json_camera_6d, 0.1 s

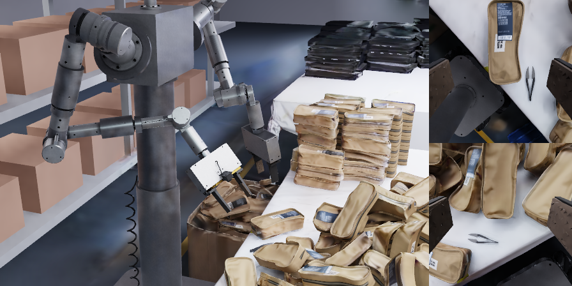R 69 172 1543, 59 81 -6, -73 49 -47, 78. L 177 102 1724, 22 87 45, 47 31 -83, 78. Base. Camera 911, 0 -94 -34
{"right": {"position": [0.069, 0.172, 1.543], "rotation": [0.349, -0.326, -0.879, -0.729, 0.495, -0.473], "gripper": 0.078}, "left": {"position": [0.177, 0.102, 1.724], "rotation": [0.853, -0.395, 0.342, 0.473, 0.306, -0.826], "gripper": 0.078}, "base": [0.000, 0.000, 0.000]}

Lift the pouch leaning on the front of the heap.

{"right": {"position": [0.069, 0.172, 1.543], "rotation": [0.347, -0.325, -0.880, -0.729, 0.496, -0.471], "gripper": 0.078}, "left": {"position": [0.177, 0.102, 1.724], "rotation": [0.853, -0.395, 0.342, 0.473, 0.306, -0.826], "gripper": 0.078}, "base": [0.009, -0.002, 0.000]}
